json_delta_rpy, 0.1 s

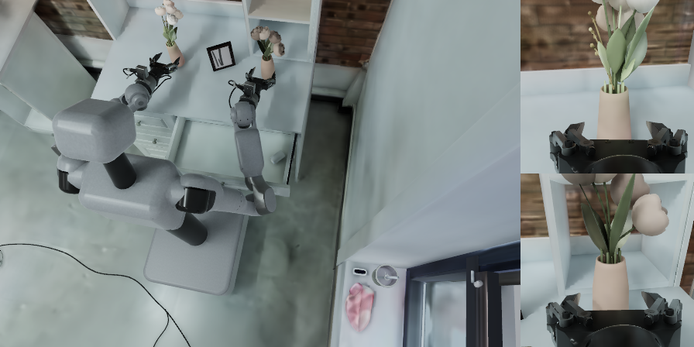R 667 -293 449, 94 -10 -32, -10 -99 0, 88. L 677 147 454, 94 -12 -31, -12 -99 0, 88. Camera -256 -545 1764, 32 13 -94, 19 -98 -7

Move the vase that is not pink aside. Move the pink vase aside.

{"right": {"position": {"x": 8.9, "y": 0.6, "z": -3.7}, "rotation": {"roll": 0.2, "pitch": 0.1, "yaw": 0.0}}, "left": {"position": {"x": 8.4, "y": -0.5, "z": -2.7}}}
